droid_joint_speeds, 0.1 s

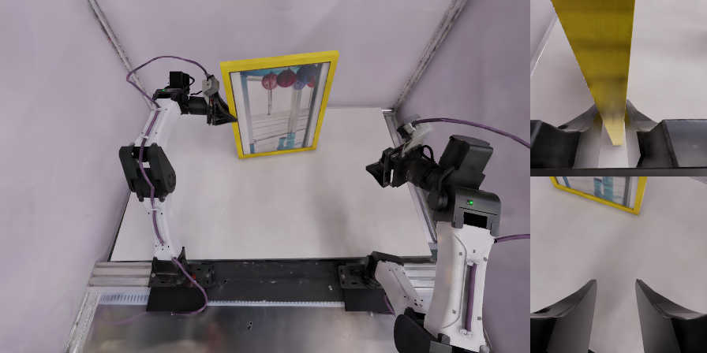R joints -14 49 71 -55 -38 -22, 230 -263 327, 79 44 -43, 49 -87 0, 41. L joints -1 127 121 -50 74 54, 489 142 243, 14 -97 -22, -99 -14 1, 22. Camera -120 10 856, 51 3 -86, 1 -100 -3

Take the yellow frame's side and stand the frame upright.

[-0.03, 0.02, 0.00, 0.00, -0.03, -0.02, 0.54, -0.01, 0.01, 0.02, -0.02, -0.01, -0.03, 0.43]
